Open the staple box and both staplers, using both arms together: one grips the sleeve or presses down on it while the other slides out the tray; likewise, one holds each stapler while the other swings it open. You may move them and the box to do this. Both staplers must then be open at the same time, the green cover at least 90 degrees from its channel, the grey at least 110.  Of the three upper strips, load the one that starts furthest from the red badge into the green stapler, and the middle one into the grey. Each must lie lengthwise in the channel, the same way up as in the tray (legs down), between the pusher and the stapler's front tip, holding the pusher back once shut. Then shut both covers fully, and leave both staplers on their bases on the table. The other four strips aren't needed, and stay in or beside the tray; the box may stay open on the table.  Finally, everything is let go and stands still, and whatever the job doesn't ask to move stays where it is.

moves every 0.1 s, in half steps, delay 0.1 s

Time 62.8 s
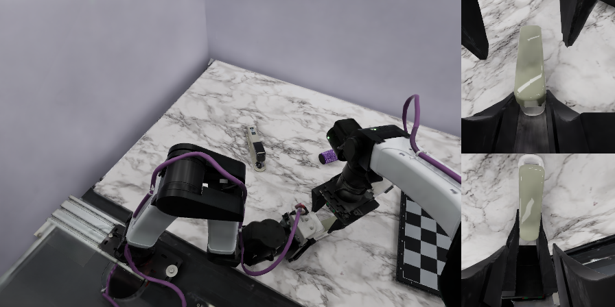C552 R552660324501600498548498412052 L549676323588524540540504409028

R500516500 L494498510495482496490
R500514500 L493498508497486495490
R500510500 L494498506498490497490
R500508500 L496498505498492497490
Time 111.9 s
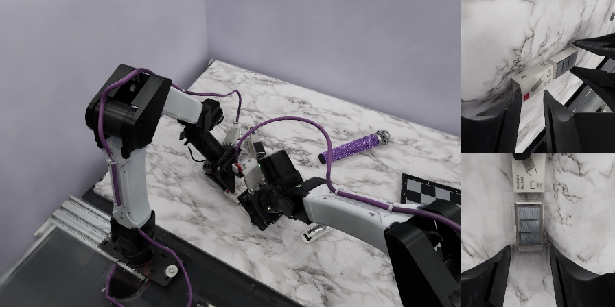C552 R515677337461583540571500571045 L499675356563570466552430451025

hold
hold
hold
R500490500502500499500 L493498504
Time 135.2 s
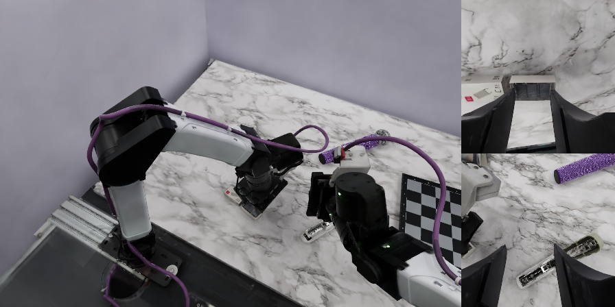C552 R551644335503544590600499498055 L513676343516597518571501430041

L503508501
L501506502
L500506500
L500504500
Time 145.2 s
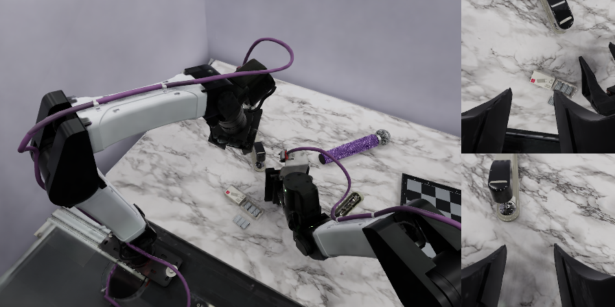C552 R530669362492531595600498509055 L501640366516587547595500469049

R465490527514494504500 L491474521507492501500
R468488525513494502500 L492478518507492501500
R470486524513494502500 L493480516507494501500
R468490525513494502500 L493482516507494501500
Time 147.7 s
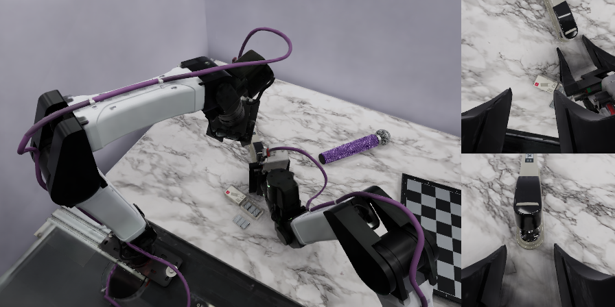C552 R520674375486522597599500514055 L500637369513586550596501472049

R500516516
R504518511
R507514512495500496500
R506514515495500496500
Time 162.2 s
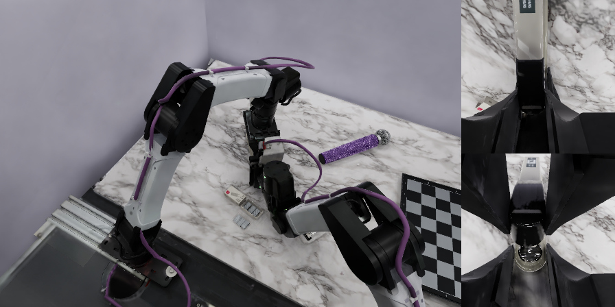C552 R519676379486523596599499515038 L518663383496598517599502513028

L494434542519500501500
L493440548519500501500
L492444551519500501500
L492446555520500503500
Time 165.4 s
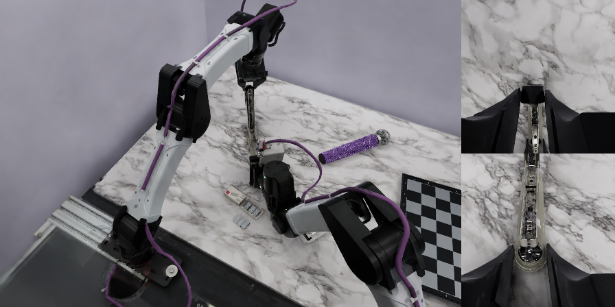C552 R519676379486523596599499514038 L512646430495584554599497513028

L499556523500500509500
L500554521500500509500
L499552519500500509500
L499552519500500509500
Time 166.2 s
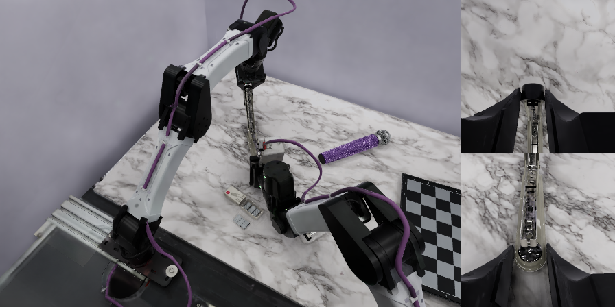C552 R519676379486523596599499514038 L511651437492581559599499515028

L501510474489504501500
L500510475489504501500
L501510477489504501500
L500506479489504501500
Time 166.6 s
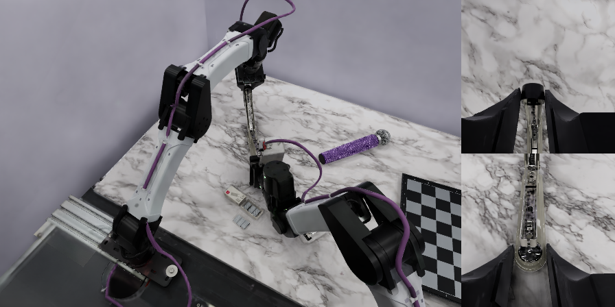C552 R519676379486523596599499514038 L511652437491580559599499515028

L499506478489502501500
L499504478489502501500
L500504479489502501500
L500504479491502500500
L498506480492502502500
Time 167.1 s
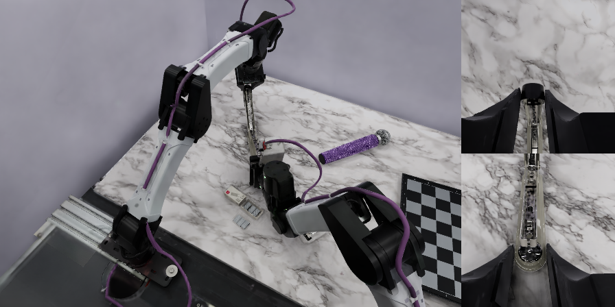C552 R519676379486523596599499514038 L511651436492581558599499515028

L498510485494502501500
L499510487494502501500
L499510487495502503500
L499510487495502503500
L499510487494502501500
L499510487494502501500
L499510487494502501500
L499510487495502503500
L499510487495502503500
L499510487495502503500
R500500500500500500506 L499510487494502501526
L499510487494502501526
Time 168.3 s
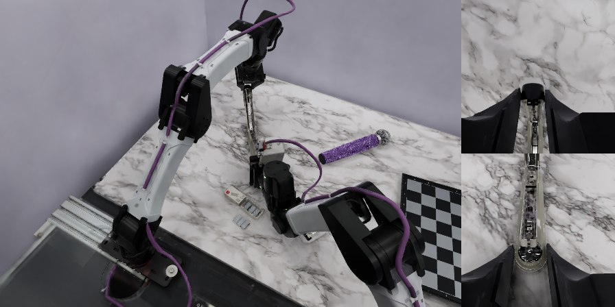C552 R519676379486523596599499514038 L511652435493583556599500514033

L500504496498500501521
L506480536519496496500
L506470556527494491500
L509470557527494491500
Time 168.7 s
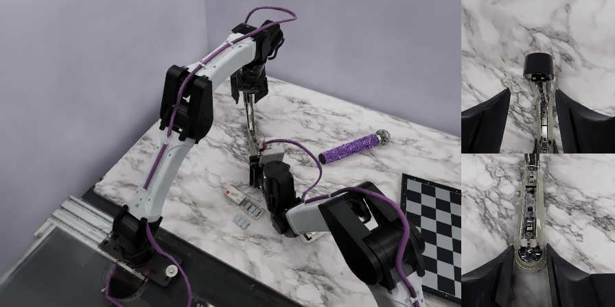C552 R519676379486523596599499514038 L510656426490589545599506511053

L510470554527494491500
R500498500500500500514 L511472549524496493500
R500494500500500500514 L510474542521496493500
R500494500500500500521 L509478532517498493500
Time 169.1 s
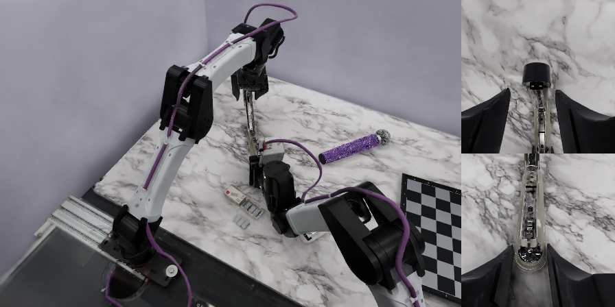C552 R519676379486523596599499515050 L511655430490586550599505512053

R500494500500502500510 L509482525512498493500
R502496499500502500507 L507484517508500493500
R503496501 L504488507
R503494501 L503490501
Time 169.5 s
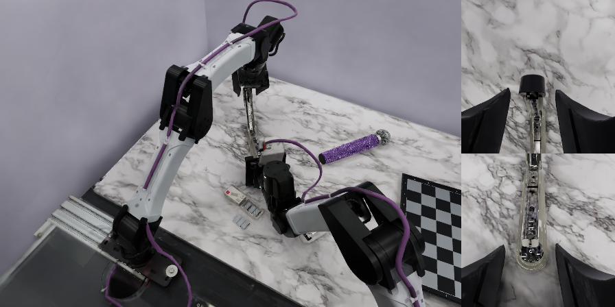C552 R519676379486523596599499515059 L511654433491583554599502513053

R503494501 L502492499
R503484494 L505464488503500496500
R504472486503502501500 L503436477504500495500
R505466481 L505418472506500494500
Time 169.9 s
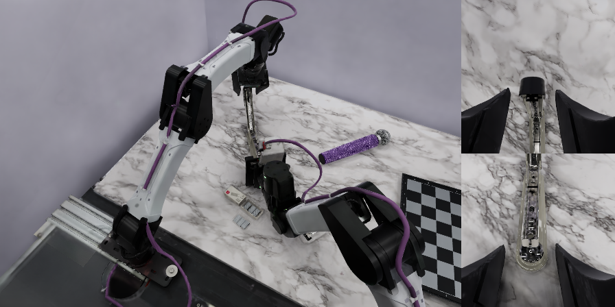C552 R519676379486523596599499515059 L512653434491583555599501513053

R506450467506502503500 L504398454509506492500
R506434458510502506500 L501382440511512491500
R504408454513502507500 L501404428509522492500
R500382459517502509500 L506432430510532494500
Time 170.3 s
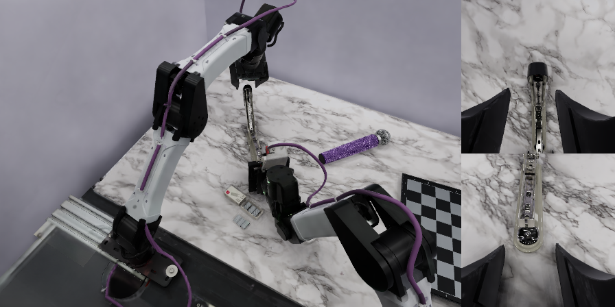C552 R521676370485528595599498517059 L510638427496580560599498510053

R495380480519504510500 L513472449506530494500
R511370482520508512500 L518502451503538498500
R529374479516512512500 L523514448503544498500
R551392460509516511500 L522518433502554499480
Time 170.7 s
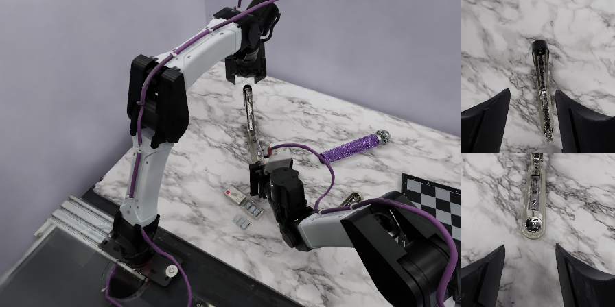C552 R523666364484529594598497517059 L508638419504580560600499495051

R562394456507518512500 L524502424505560497480
R551408472510518513500 L528484448509550492485
R555418471507518512500 L527484450509550492500
R562426467504520511500 L527494446508552493500
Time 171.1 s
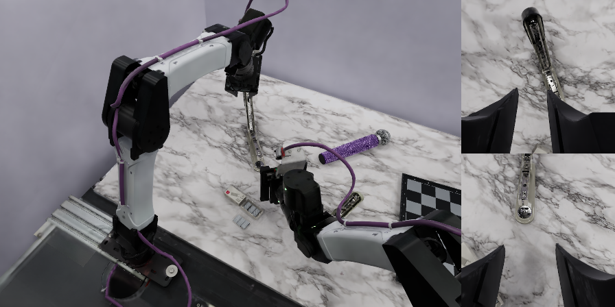C552 R528659356486532594599498515059 L509636412518577561597498474034

R558436469503520510500 L522508446503546496500
R562424467504520511500 L522510437501548497500
R562420467505520513500 L525502438504552495500
R560434468504520511500 L522504442504546495500
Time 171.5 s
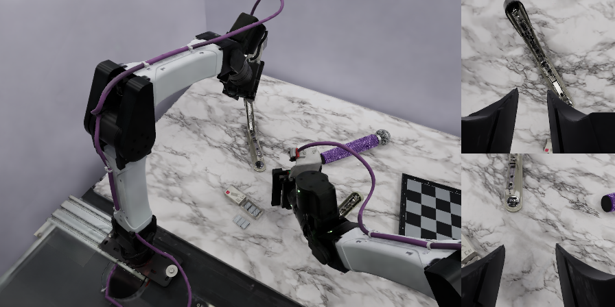C552 R535655349490536593599499511059 L509637406527577558591499459034

R564434464504520511500 L519502436503548496500
R565434461503520510500 L521500435504550495500
R561442461502520508500 L520504438503548496500
R565440456500520509500 L519510432501548497500
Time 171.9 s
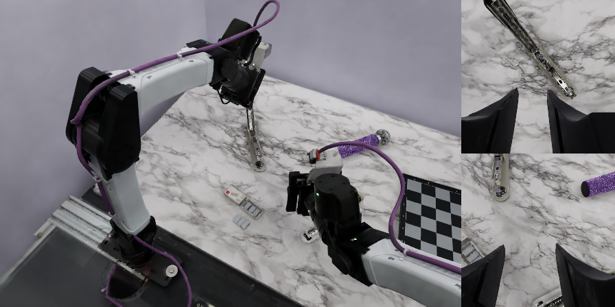C552 R543650342494540591600501506059 L509637399538576553582499443034

R567440455500520509500 L520510434501550497500
R569450452498520508500 L520516434501548497500
R573454447495520507500 L519520432498550497500
R570458445494518506500 L519522432498550497500
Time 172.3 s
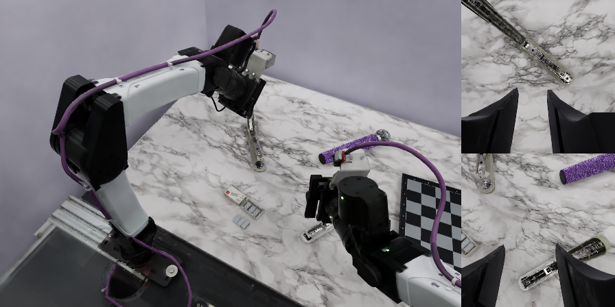C552 R554644333501544590600502498059 L509637391547575546569500428034

R570466440491518505500 L518524430497550495500
R569470436489518504500 L517528428497550495500
R569474436486518503500 L518528426497552495500
R568474437484516504500 L518526426498552492500
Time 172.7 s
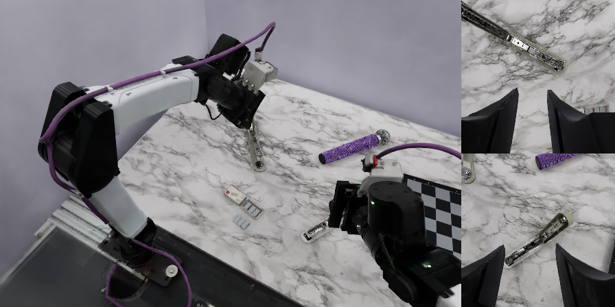C552 R563641324507551586600501492059 L509640385554575538557500418034

R569474438483516503500 L517526424498552492500
R568468441483516503500 L516530422497554490500
R561458450488514502500 L517528424497552490500
R560444452490514503500 L516536418497556490500
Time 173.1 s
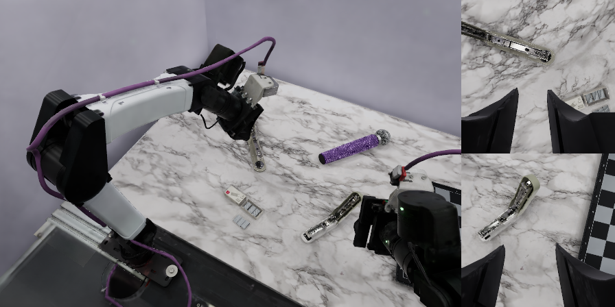C552 R574643312514564576599499484059 L509643377562574527540500408034

R560440452492512502500 L515540413496558489500
R548442464498508501500 L515536420494552490500
R540444473503506501500 L515540416494556490500
R530448481504502500500 L515544409493560488500
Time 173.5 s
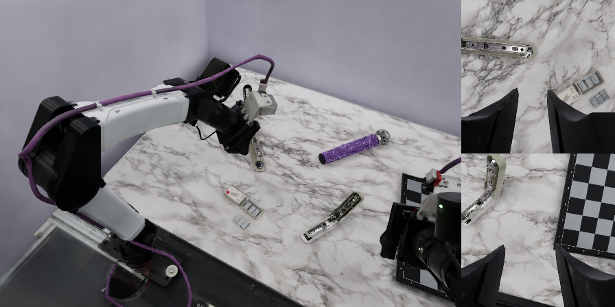C552 R582640302517571568597498477059 L509648369568573512518500402034

R522450494509502500500 L513554396493566488500
R514450508512502498500 L509556389492570486500
R505452518517500497500 L509554389492570486500
R506452522519500496500 L509552389493572483500
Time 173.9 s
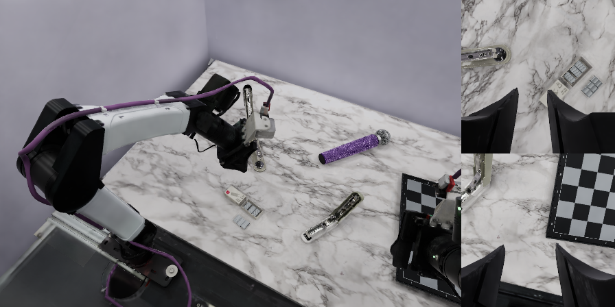C552 R584639299517574565597498477059 L509655359569572496495499400034

R506450527520502498500 L508552388491572484500
R507448528521502497500 L504554385489572485500
R506452527520502498500 L501558387486568487500
R505468520515502498500 L495558390483562491500
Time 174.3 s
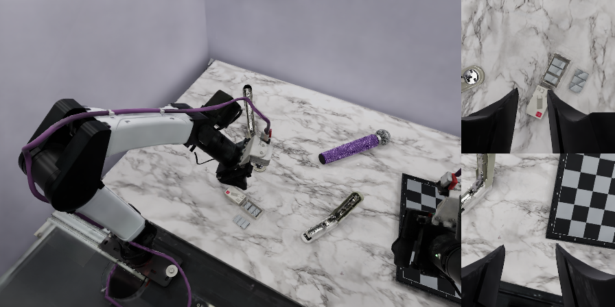C552 R584635301517571569597499478059 L511661347568568475463503407034

R505482513511502499500 L491552399482554492500
R503492510506502499500 L489544407481546495500
R504496507 L487536416479538496500
R502500503 L486534418478534498500
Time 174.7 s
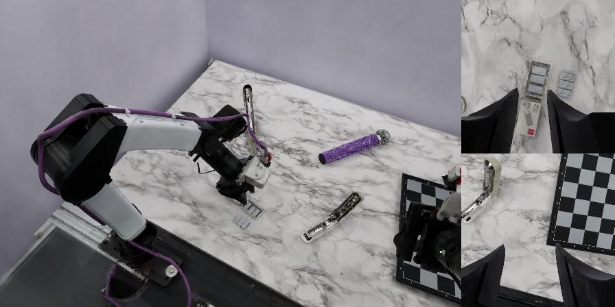C552 R584633302517568571597499478059 L511666341565567465448506415034

L485530424477528499500
L484528426475526500500
R501504497 L481524433476520502500
R501504497 L481524433476518502500
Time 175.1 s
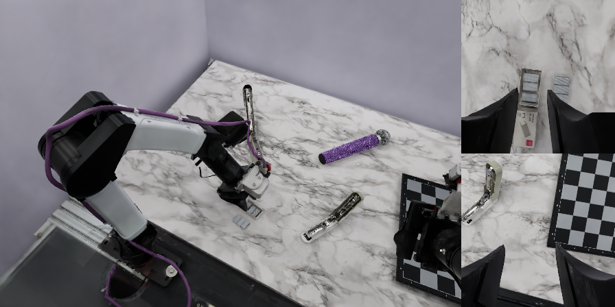C552 R584633303517568572597499477059 L512668338563567459440508420034

R501504497 L481524433476518502500
R501504497 L481524430474520503500
R501504497 L482522435474518503500
R501504497 L481518437475514505500
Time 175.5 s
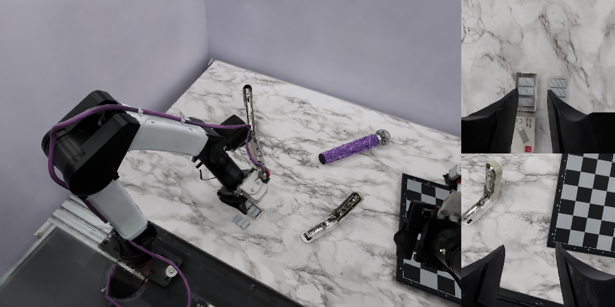C552 R584633303517568572597499477059 L512670336560566456435508424034

R501504497 L481514442475510505500
R501504497 L480512445475508505500
R501504497 L479512447475508505500
R499504498 L479512447475508505500
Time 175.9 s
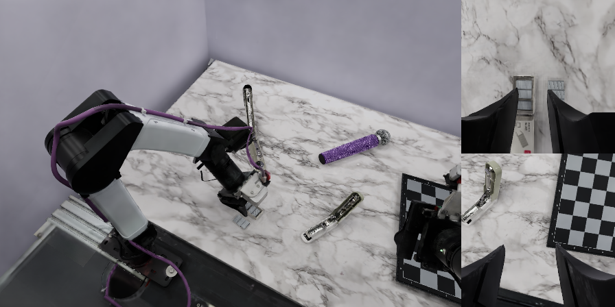C552 R584633303517568572597499477059 L512670335560566455434508425034

R499504498 L482510453477506504500
R499504498 L489506465480504502500
R499504498 L495500480488502500500
R499504498 L501496493495502498500
